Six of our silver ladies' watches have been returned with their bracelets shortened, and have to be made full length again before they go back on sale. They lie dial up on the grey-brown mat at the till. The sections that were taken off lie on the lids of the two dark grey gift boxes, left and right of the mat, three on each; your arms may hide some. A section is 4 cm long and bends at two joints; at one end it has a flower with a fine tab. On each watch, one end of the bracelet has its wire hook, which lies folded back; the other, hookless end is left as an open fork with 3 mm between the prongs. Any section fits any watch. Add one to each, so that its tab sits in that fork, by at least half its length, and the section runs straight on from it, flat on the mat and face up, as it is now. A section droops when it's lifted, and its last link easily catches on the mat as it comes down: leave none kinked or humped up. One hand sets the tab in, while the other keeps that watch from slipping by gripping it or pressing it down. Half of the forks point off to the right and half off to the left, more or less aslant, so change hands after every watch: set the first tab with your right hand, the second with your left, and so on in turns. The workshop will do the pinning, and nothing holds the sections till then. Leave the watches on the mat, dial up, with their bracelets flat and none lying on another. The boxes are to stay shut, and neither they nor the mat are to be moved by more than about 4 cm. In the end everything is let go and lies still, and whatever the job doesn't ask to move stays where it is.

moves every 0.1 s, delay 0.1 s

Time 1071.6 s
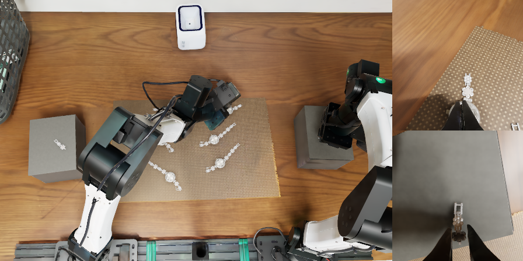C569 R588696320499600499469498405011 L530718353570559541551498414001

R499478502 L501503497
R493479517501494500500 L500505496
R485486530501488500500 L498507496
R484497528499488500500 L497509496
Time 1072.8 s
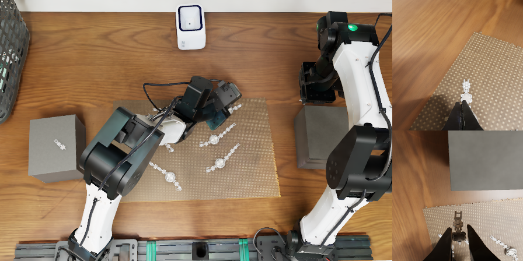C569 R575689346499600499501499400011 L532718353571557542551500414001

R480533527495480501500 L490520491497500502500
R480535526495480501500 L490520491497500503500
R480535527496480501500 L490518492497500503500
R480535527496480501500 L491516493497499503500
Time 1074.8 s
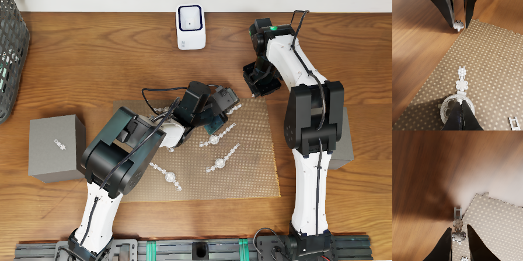C569 R551721364501600493547493412011 L530721351571557541550500414001

R488503490 L497505498
R488503490501500500500 L497505498
R489503490 L497505498
R492503491 L497505498
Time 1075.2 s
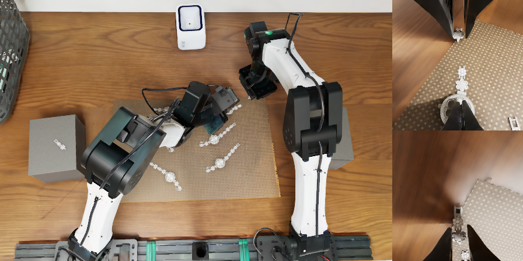C569 R548721362500600495547495412011 L530721351571557541550500414001

R492503491501500500500 L497505498
R491503491 L497505498
R492503491 L497505498
R494502492 L497505498
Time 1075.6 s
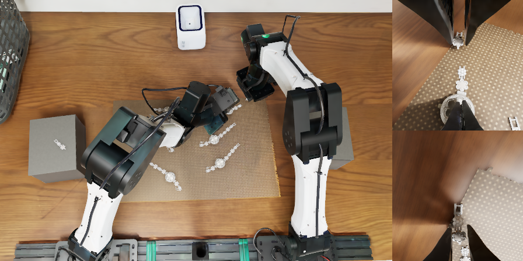C569 R546721361500600497546497412011 L530721351571557541550500414001

R496503494 L497505498
R497502494 L497505498
R497502494 L497505498
R497502494 L497505498
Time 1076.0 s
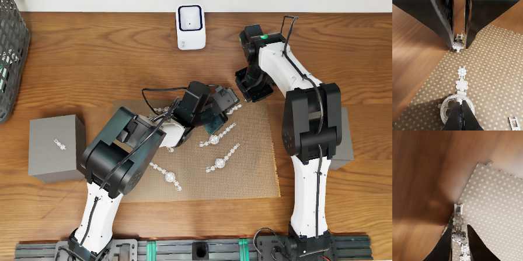C569 R545722361500600496546497411011 L530721351571557541550500414001

R497502496 L497505498
R498501498 L497505498
L497505498
L497505498
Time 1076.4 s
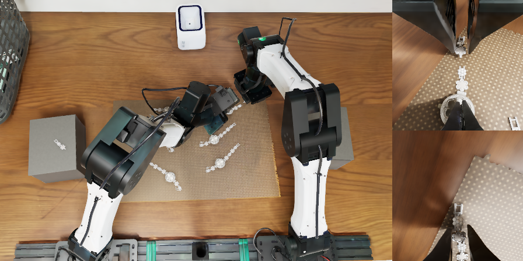C569 R545722360500600496547496412011 L530721351571557541550500414001

L497505498
L497505498
L497505498
R498502498 L497505498
R496503497 L497505498
R496503497 L497505498
R498502498 L497505498
R500502499 L497505498
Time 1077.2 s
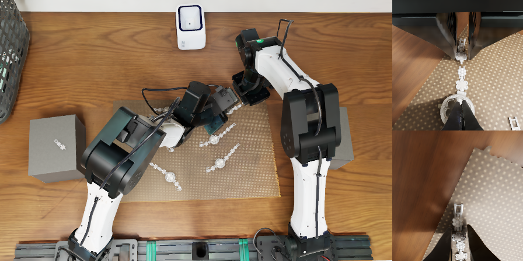C569 R544723359500600496547496412011 L530721351571557541550500414001

L497505498
L497505498
L497505498
L497505498
L497505498
L497505498
L497505498
L497505498
R500501499 L497505498
R500502498 L497505498
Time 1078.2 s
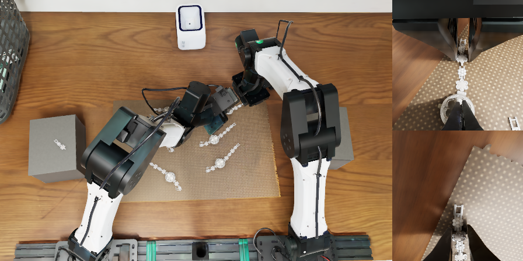C569 R543723358500600496547496412011 L530721351571557541550500414001

R499502498 L497505498
L497505498
L497505498
L497505498
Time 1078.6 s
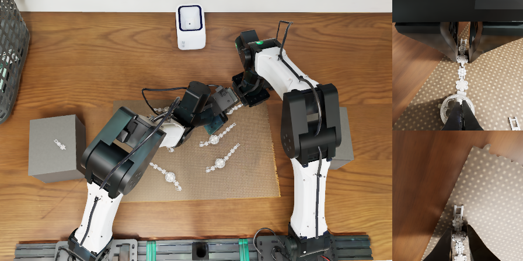C569 R543724358500600496547497412011 L530721351571557541550500414001

L497505498
L497506498
L497505498
L497505498
L497505498
L497505498
R500500500499500500533 L497505498
R501500500499500500533 L497505498
R500498501500500500517 L499503499
R500496501 L500500499
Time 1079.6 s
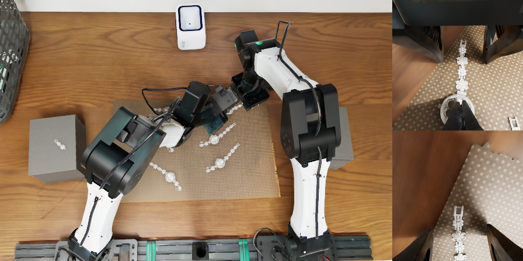C569 R543724358500600496547497412043 L530721351571557541550500414001

R500493501 L502497501
R500490502 L503493502
R501483504502500501500 L506486504
R501477507504500501500 L509479506
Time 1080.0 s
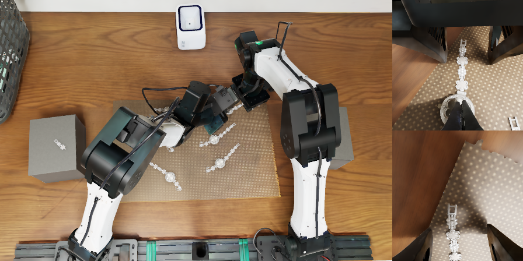C569 R544723357501600494547494412044 L530721351571558540550499414001

R500478509505500501500 L508479506
R500483510505500501500 L507480507
R500490508503500501500 L507480507503499498500
R501493507 L507480507503500498500
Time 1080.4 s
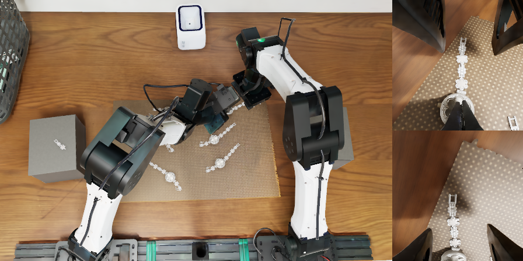C569 R543719357500600496547497412044 L530721351569561539550498414001

R501494507 L507480507503500498500
R501494507 L507480507504499498500
R500496506 L507481506504499498500
R500497503 L506482506504500498500
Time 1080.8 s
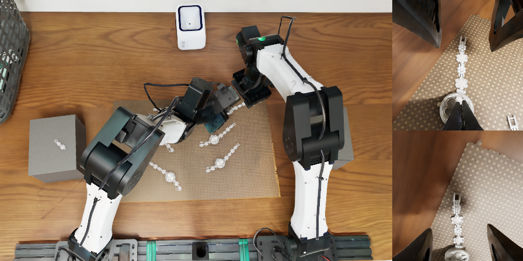C569 R543718358500600498547498412044 L530721351569562538551497414001

L506483506504500498500
L506483506504500497500
L506485505503500497500
L504489504502500498500
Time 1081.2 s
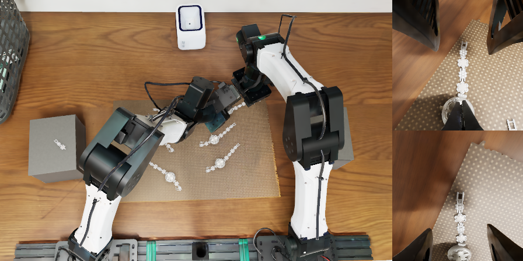C569 R543718359500600498547498412044 L531719352569561539551498414001

L503494503
L501498501
hold
hold
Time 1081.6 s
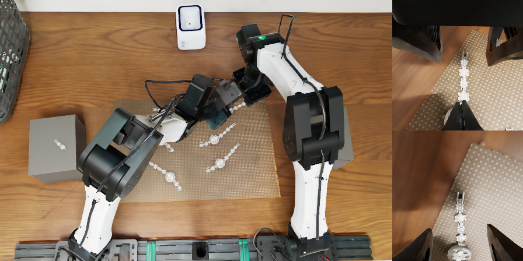C569 R543718359500600498547498412044 L532717353569560540551499414001

R502499501 L496488498
R503497501 L493476496
R504495502500498500500 L480472492499498501500
R505495502500495500500 L469476489499496503500
R505494503500493500500 L460489485496495505500
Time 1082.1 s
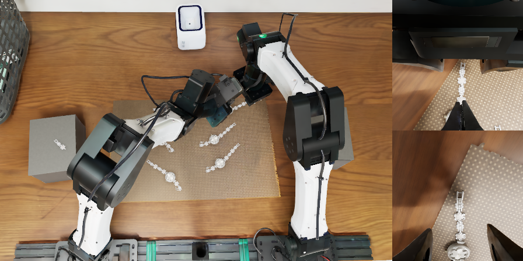C569 R543716359500600498548498412044 L531707351570558541551499414001

R506493503501489499462 L452501485493491509522
R506493504501485499462 L448505486492488511522
R506493503501483498485 L450504487492487512510
R504491504502482498500 L449502488492486511500
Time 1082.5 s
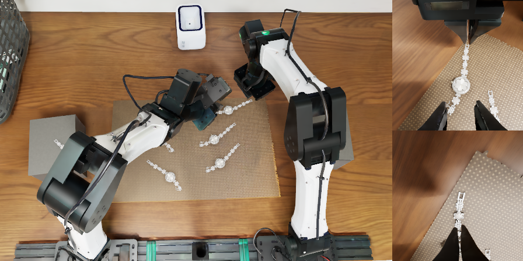C569 R544714359500600498558498418002 L519701346563565543557498418022

R502491503503481497500 L448502488491485511500
R501491503503482497500 L450504488491485511500
R496490501504481497500 L451504488491484511500
R491490501504480497500 L449505487490483510500
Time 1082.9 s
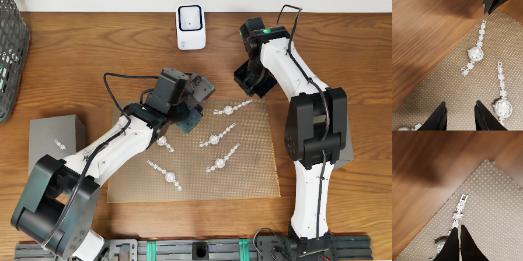C569 R545713360501600499571498430002 L506696341550574545568499426022

R490491499504481496500 L452505488490483509500
R486494497504480496500 L452505488490483509500
R484495497505479496500 L451506487488482509500
R487497496504481496500 L456505490490484508500
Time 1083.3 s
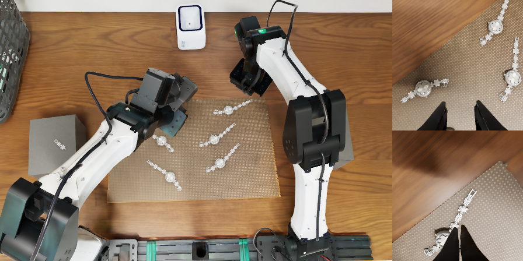C569 R542710361503600503583499444002 L493693336536582544578499437022

R487500493503481496500 L456501492491483507500
R487502492504480496500 L455498492491482507500
R488502492503482496500 L461498495493484506500
R486500491503481496500 L461497496493483505500
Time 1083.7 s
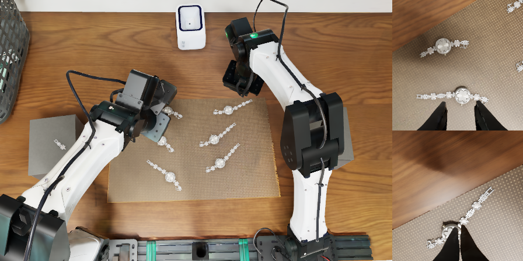C569 R537709360503600509592501461002 L480693331523589538587498451022

R485500492505480496500 L457499492491481505500
R488501492504483496500 L463500494492484504500
R487501491504481496500 L462499494492482504500
R486501492505479497500 L459499491490481504500
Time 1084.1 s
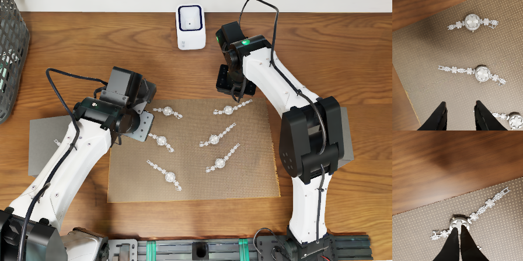C569 R532708359503599515598501479002 L469691327514593533594499466022

R489502492504483497500 L466500493492484503500
R486501491504481497500 L465499493493482503500
R484502492506479497500 L461499489491480503500
R481502490507476498500 L455499487489476502500
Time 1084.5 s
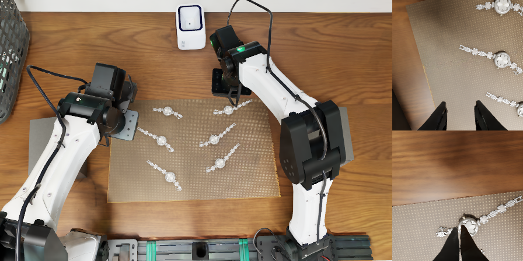C569 R527708359500598522600501497002 L459690324506596526598499482022

R480502488507474498500 L455499489489475502500
R479503488507474499500 L458500489490475501500
R478504488507474500500 L460503489489475501500
R477505487507473501500 L461507488488474500500
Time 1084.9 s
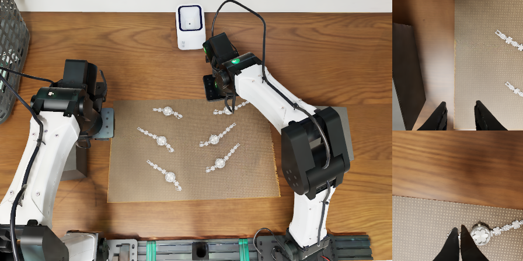C569 R521707359493594532598499521002 L446687319500598518600499508022

R476506486506473502500 L463509488488474499500
R475506485506472503500 L465511488489473498500
R474507485506472504500 L468511488490473498500
R474507484505472505500 L471512489491473497500
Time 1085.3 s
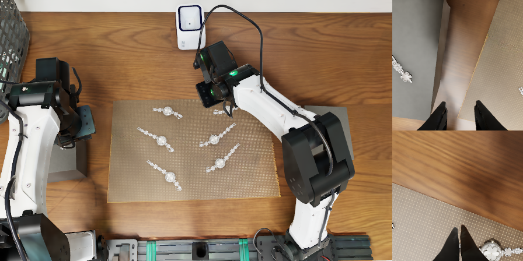C569 R515707358482590539589498545002 L435687316498599510594499534022

R473507483505472505500 L474513489491473497500
R472507483505472507500 L478516490492472497500
R472506482505472508500 L482518491492472497500
R472506481505472508500 L486518492493471497500
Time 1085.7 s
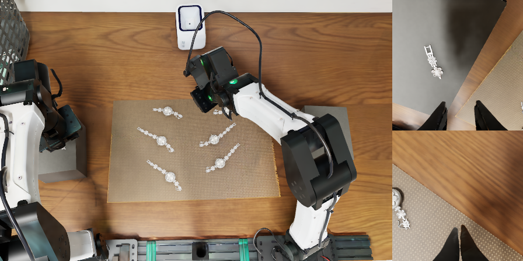C569 R508708358467585541575498566002 L428688314498600506581499558022

R472506481504471509500 L489518491493471496500
R472506481504471510500 L491520493493478497500
R472508480503471511500 L492522495493486497500
R472513478501472511500 L493524496493492498500
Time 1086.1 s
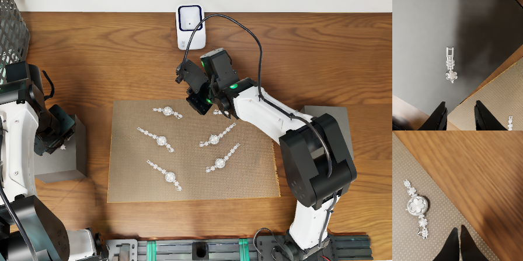C569 R499706356449577538556496583002 L425690314498600504565498576022

R473518478500472511500 L493523494493495498500
R482523481497479507500 L495521492493497497500
R486525483496481507500 L497520490493497497500
R487521487497482508500 L498519490493498497500
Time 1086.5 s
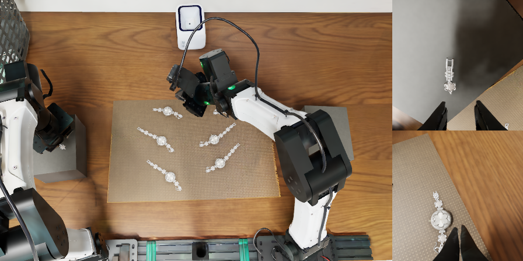C569 R492706353434570527535497593002 L423691315498600505563498578022

R487519490498483509500 L498518489493498497500
R489514492498487507500 L498518490493498497500
R491512494498489507500 L498518490493498497500
R492512495498489507500 L500514492494499498500
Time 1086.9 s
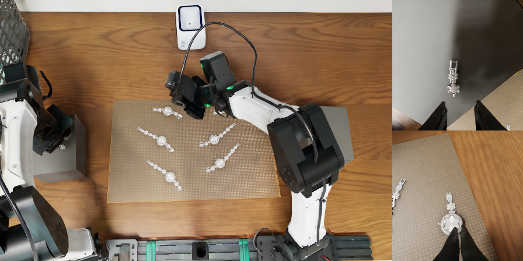C569 R489710351428567518523498597002 L423693314498600502562499579022

R493516496498488507500 L500507496497500499500
R494518495498488507500 L500503498
R493516494498488507500
R495512494498491506500
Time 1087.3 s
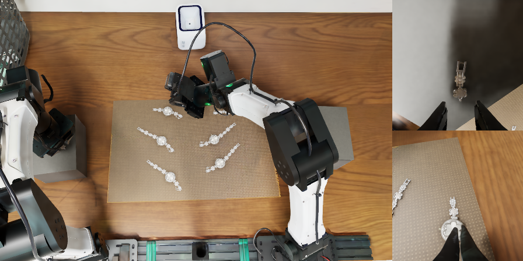C569 R488712351423563511514499599002 L423696313500600499561501579022

R496510494497494505500
R497509495497496504500
R498510496497497503500
R499511496496498502500
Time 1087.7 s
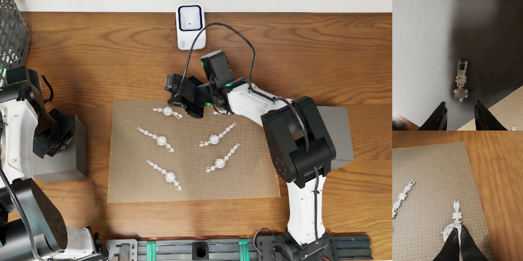C569 R487712351420560508509498600002 L423696313500600499561501579022

R499511496496498502500
R500509497497499501500
R499504498
hold
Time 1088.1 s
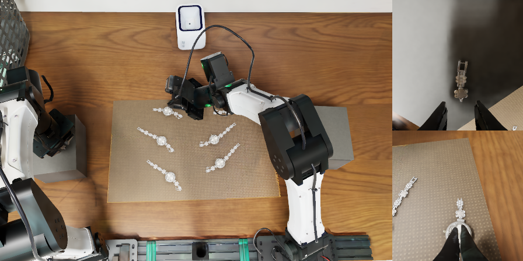C569 R487714350420559506507501600002 L423696313500600499561501579022

hold
hold
hold
R497503499 L498502501500499500500
R494505499499499500500 L496505501
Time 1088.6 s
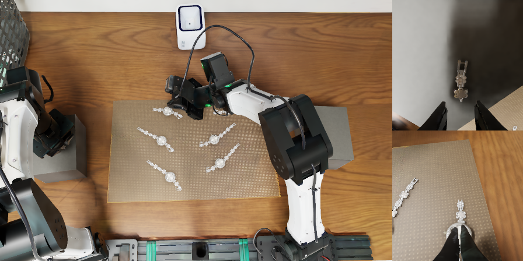C569 R486714350419559505507500600002 L423696313500600499562501579022

R493506499 L495505501499498500500
R493506499 L497505500
R493505499 L499504500
R494503499 L499502500
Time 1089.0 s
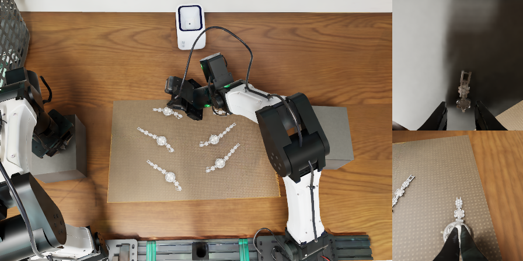C569 R486717351419559505507501600002 L422698313500600498560502580022

R495501498 L500502500
R495499497 L499502500
R495499497 L500503500
R495499497 L500504500
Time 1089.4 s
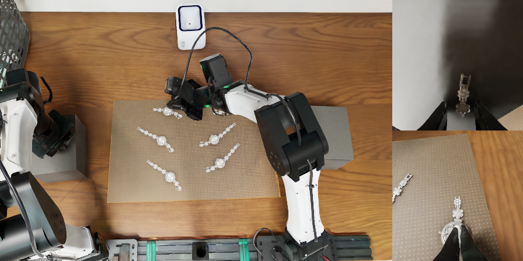C569 R486717351419559505507501600002 L422699313500600498560502580022

R495499497 L500503500
R496499498
R497499499
hold
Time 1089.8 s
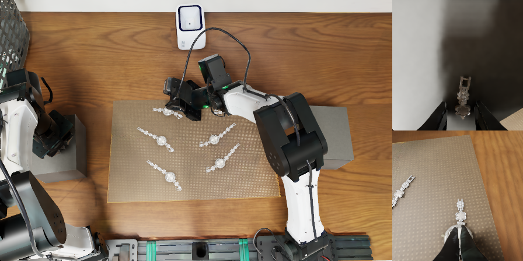C569 R485717350419559504506501600002 L422699313500600498560501580022

hold
hold
hold
hold
L500501499500500500486
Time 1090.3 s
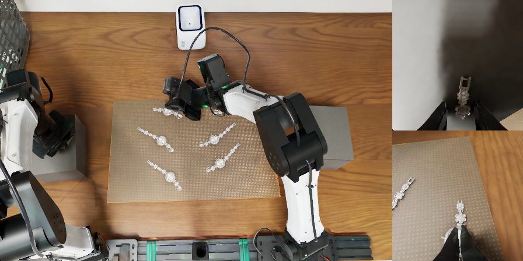C569 R485717351419559504507501600002 L422699313500600498560501580022

L500501499500500500486
L500501497499500500493
L500501497
L500501497
